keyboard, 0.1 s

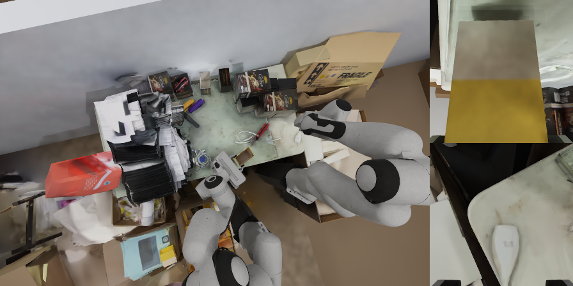R 531 1037 164, -7 97 -25, -96 0 29, 58. L 137 1031 -6, 74 32 58, -62 0 79, 57. Camera 1137, 1 100 9, 100 -1 0

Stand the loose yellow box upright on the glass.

R> z2 L> f1 w1 x2
